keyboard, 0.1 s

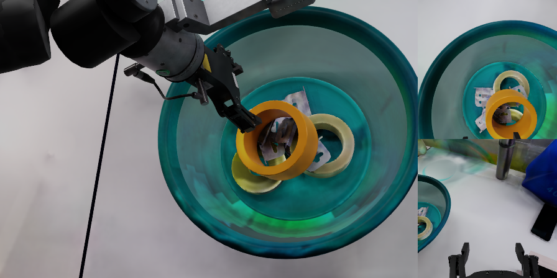R 251 473 167, -22 59 78, 96 -1 29, 70. L -124 582 264, 24 97 6, 25 0 -97, 70. Camera 724, -27 91 32, 96 28 0

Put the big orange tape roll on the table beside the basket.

L> d1 f3 x40
